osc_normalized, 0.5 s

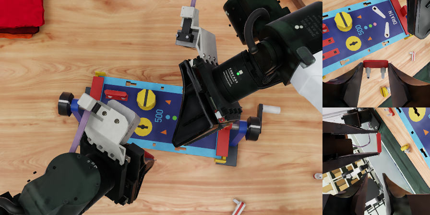R 236 -30 231, -33 78 -53, 22 -48 -85, 24. L 210 40 194, 59 -58 -56, -54 -80 26, 41. Camera 148 -1 755, 24 0 -97, 0 -100 0

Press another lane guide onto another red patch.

[-0.002, -0.001, 0.000, 0.000, 0.000, 0.000, 0.46, 0.001, -0.046, 0.011, -0.009, -0.009, -0.043, 1.00]
